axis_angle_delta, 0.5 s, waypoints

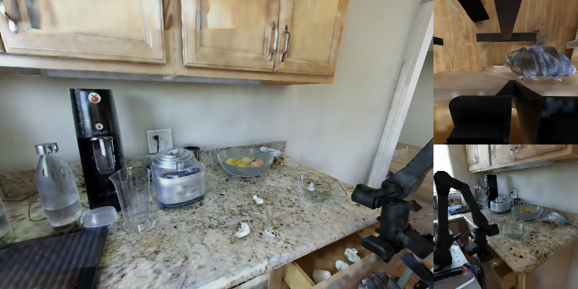R 177 4 -69, -12 -1 -99, 0 100 -1, 0. Camera 4 661 422, 88 -37 -29, -39 -92 2

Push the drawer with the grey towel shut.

position: 4.5 0.0 -1.1; rotation: 0.00 -1.00 0.00 24.1
